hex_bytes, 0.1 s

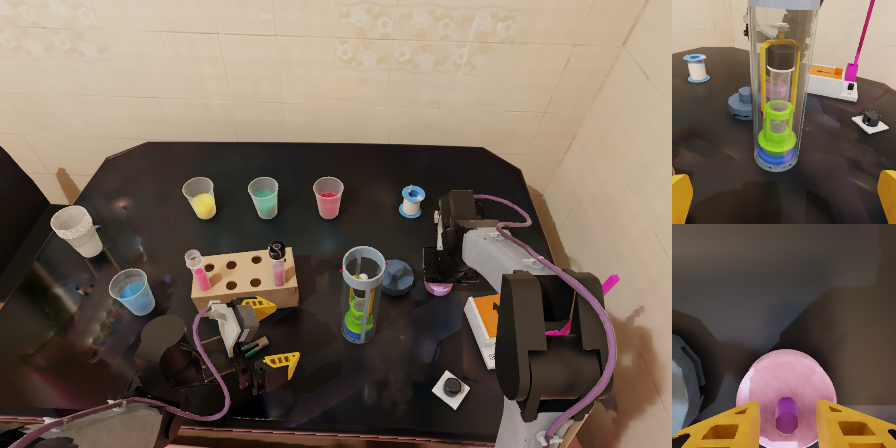R 219 744 486, 3 94 35, 100 -1 -6, 24. L -91 653 313, 89 12 44, 45 -8 -89, 93. Camera 788, 0 77 64, 100 0 0

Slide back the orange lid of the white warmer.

7F48077A18007E77F0BE28447D475F7E7815801000
